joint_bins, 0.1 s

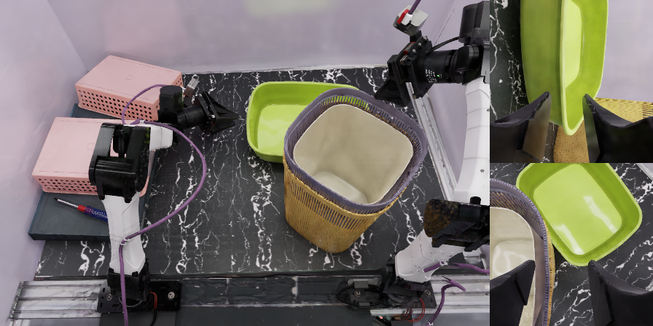R joints -10 93 122 -81 -44 -42, 342 -257 376, 55 61 -57, 75 -66 2, 55. L joints -10 123 72 25 47 -59, 478 79 101, 49 -82 -30, -1 -35 94, 34. Camera -193 23 952, 52 2 -85, -1 -100 -3

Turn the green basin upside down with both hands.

128 129 130 127 129 129 151 128 128 128 128 128 128 94
